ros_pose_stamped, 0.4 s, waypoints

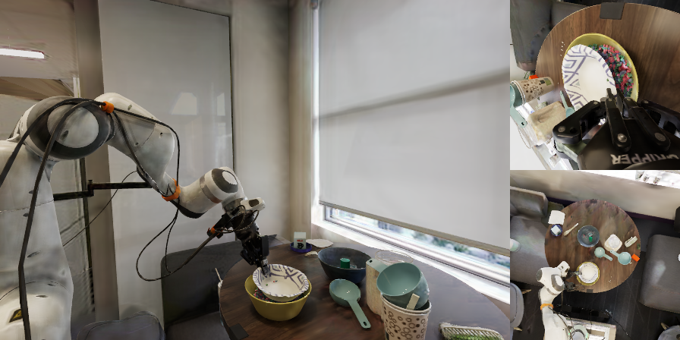R 495 52 82, 15 -60 -78, -20 76 -62, 10. Camera 171 -556 418, 44 89 -7, 90 -44 -2
pose: {position: {x: 0.4947, y: 0.0522, z: 0.0815}, orientation: {x: -0.120, y: 0.937, z: -0.327, w: 0.036}}
gripper: {position: 0.0103}

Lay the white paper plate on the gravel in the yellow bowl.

pose: {position: {x: 0.4909, y: 0.0497, z: 0.0681}, orientation: {x: -0.121, y: 0.938, z: -0.323, w: 0.038}}
gripper: {position: 0.0104}
